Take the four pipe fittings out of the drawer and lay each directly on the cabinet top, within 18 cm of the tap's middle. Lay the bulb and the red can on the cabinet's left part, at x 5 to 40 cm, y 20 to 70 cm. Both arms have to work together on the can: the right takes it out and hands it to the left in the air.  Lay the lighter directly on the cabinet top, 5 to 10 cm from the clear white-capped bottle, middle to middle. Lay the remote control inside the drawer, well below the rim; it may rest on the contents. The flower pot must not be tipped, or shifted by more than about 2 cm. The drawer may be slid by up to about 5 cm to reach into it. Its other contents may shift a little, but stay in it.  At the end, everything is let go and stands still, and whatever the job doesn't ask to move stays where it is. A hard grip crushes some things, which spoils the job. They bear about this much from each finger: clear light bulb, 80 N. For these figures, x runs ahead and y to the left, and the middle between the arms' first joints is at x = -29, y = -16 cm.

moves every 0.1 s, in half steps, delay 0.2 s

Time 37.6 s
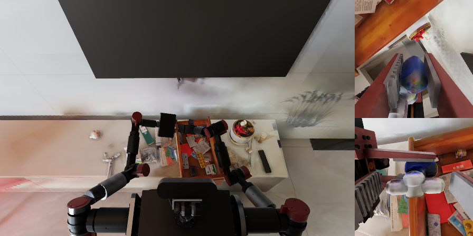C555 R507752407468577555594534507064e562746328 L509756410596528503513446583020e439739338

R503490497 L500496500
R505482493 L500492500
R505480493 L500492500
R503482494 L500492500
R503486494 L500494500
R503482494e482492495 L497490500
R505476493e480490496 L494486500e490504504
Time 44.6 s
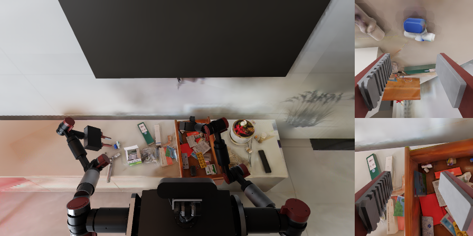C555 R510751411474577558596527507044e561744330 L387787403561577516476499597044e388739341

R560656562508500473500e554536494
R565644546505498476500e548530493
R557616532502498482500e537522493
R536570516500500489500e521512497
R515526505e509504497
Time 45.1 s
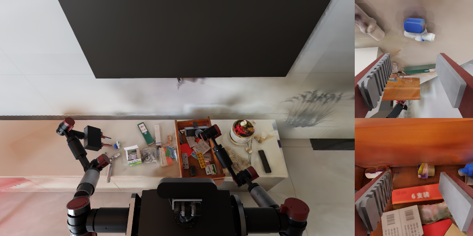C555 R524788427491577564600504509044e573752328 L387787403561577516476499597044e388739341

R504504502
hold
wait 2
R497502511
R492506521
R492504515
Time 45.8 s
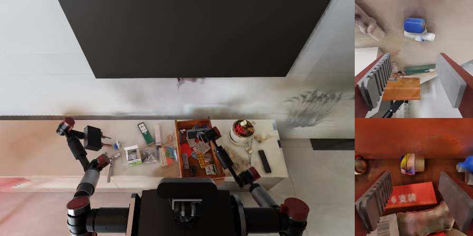C555 R527795429494577564600500509044e576753328 L387787403561577516476499597044e388739341

R494508514
R498514518
R499510514
R498512513
R497516514
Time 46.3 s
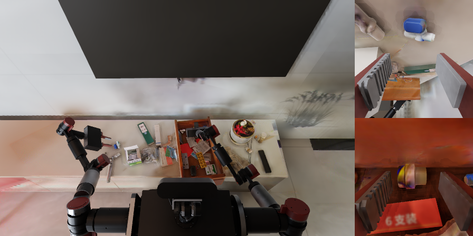C555 R526798433494577564600500509044e574751330 L387787403561577516476499597044e388739341

R497508508
R500500503
R500500500500500500490
R500500500500500500490e495504494
R500500500500500500481
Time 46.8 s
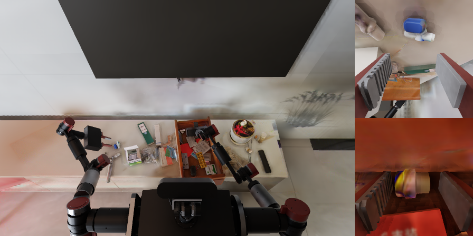C555 R526800435494577564600500509042e573749331 L387787403561577516476499597044e388739341

R499502499500500500481
R500500500500500500483
R501500501500500500486
R500500500500500500490
R500500500500500500490
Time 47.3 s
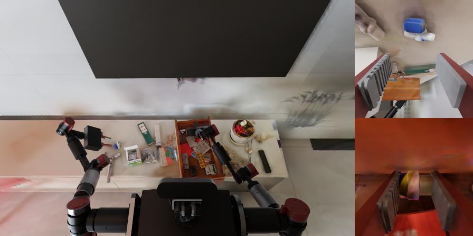C555 R526800436494577564600500509026e573749331 L387787403561577516476499597044e388739341

R500490494500500500490
R502480487
R500482489
R500484489
R503480486
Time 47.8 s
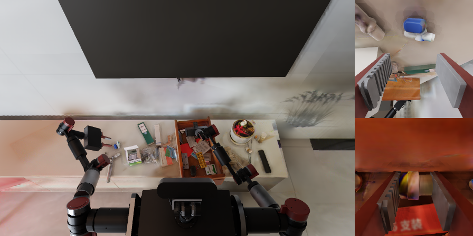C555 R525797434494577564600500509026e573750330 L387787403561577516476499597044e388739341

R503478486
R503478486
R502476485
R502482487e493508490
R502492496e492506491
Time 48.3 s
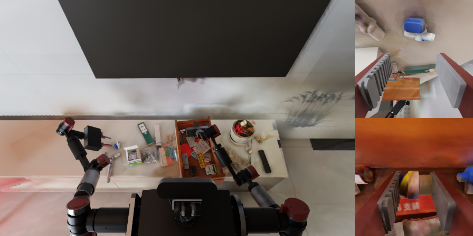C555 R525791430494577564600500509026e574752329 L387787403561577516476499597044e388739341

hold
hold
hold
R486482491498500504490e493500498
R454434471497500517490e473492495
R424384445493500528490e451484491
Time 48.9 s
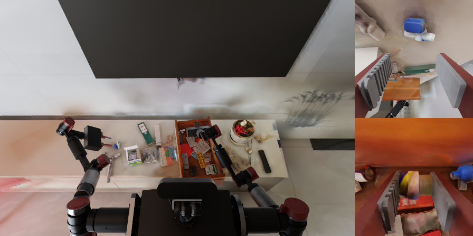C555 R526789429494577564600501509026e572752328 L387787403561577516476499597044e388739341

R417356422490500536490e438476489
R431358411487500536490e437474485
R452384419488500531490e447476487
R474428445492500521490e466484490
R491472478497500508490e487494495
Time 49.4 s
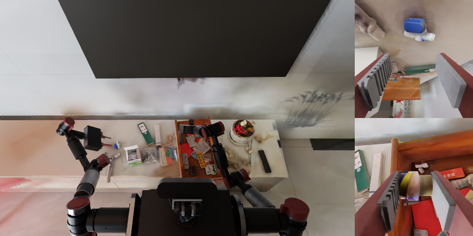C555 R509759411473578557596528508026e560748325 L387787403561577516476499597044e388739341

R499496496
hold
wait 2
L526500511504504499500e511504500
L600494541516518494500e541514503
L699480564532534484500e578522504
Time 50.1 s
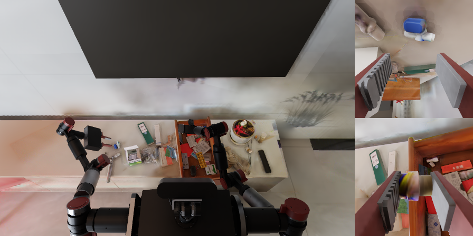C555 R507752407468577555594534507026e557746324 L388786404562577516476499597044e390740341

L783454564543546473500e609526500
L838420538548550461500e625524491
L699444509525528474500e574512491
L703424484525528471500e574508489
L765376465534536457500e598508480
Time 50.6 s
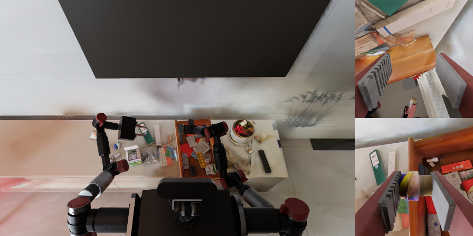C555 R507752407468577555594534507026e557746324 L447775416581557514505469595044e412745341

L756362440530536453500e597502478
L646408455517520471500e559500484
L555464479506508489500e523502492
L510494496
hold
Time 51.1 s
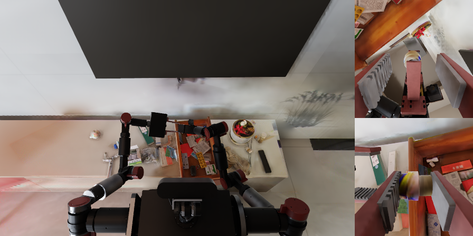C555 R507752407468577555594534507026e557746324 L497750407596529502514447584044e430745338

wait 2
L511502498
L523504495
L527504494
L527504494
L527506497
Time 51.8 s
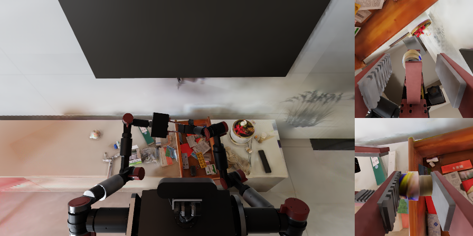C555 R507752407468577555594534507026e557746324 L500751406596528502514447584044e432745337

L527506500
L527508500
L527508500
L523506501
L511502500
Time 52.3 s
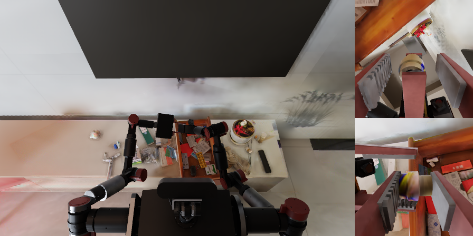C555 R507752407468577555594534507026e557746324 L507752406596528503513446583044e435745336

hold
L500500500500500500493
L500500500500500500493
L501500499500500500486
L500500500500500500486
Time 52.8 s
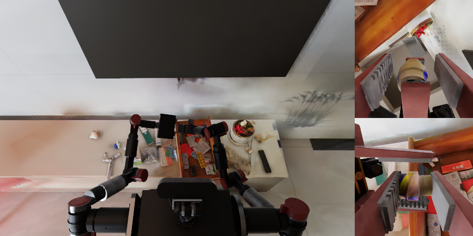C555 R507752407468577555594534507026e557746324 L509753406596528502513447584040e436745336

L500500500500500500486
L500500500500500500486
L500500500500498500486
L500500500500498500487
L500500500500500500493
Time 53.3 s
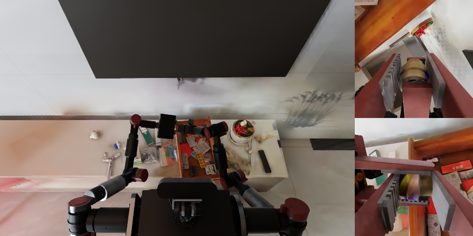C555 R507752407468577555594534507026e557746324 L509753406596528502514447584024e436745336

L500500500500500500493
R500500500500500500514 L500500500500500500493
R500500500500500500514
R500500500500500500508
hold
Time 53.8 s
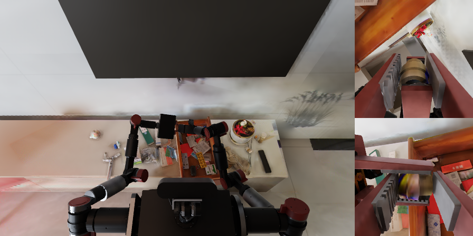C555 R507752407468577555594534507035e557746324 L509753406596528503513447584024e436745335

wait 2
R502490496 L500496500
R503482494 L500492500
R503480494 L500492500
R505482493 L500492500
R503486494 L500494500
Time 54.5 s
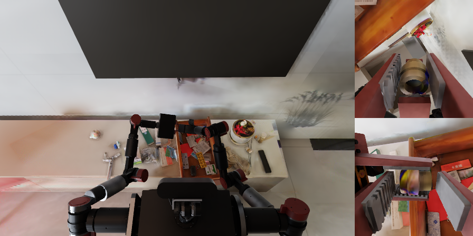C555 R507751406468577555594534507039e556745325 L509752406596528503513447584024e436745335

R503482494 L497490500
R505476493 L494486500
R506474492 L494484500
R505480493 L497488500
R503480494500500500493 L493486501
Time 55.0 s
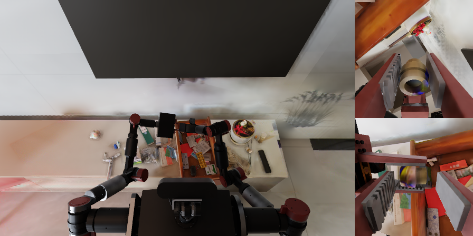C555 R508745404468577555594534507039e556743326 L509750406596528503513447584024e436744336

R502476496500500500493 L489480500
R501484499500500500486 L492486500
R500496500500500500486 L497496500
R500500500500500500491
hold
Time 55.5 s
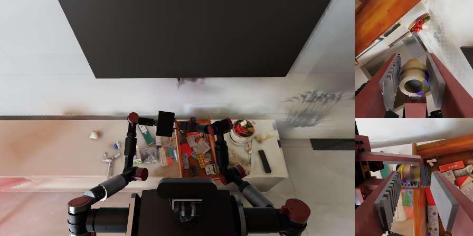C555 R509741403468577555594534507026e555740328 L508746406596528503514446583024e436744337

hold
hold
L483510502498498504490e494502500
L437534506495494515490e477510502
L376564511490488528490e455520501
L316588510484480542490e435526500
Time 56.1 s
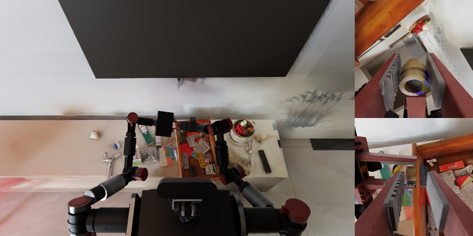C555 R509741403468577555594534507021e555740328 L504747406595531503514448584024e434744337

L265600497478472553490e419528498
L229594476472462558490e408528492
L206578451467454561490e401526488
L206554424462448559490e399518485
L226528402464444555490e403514481
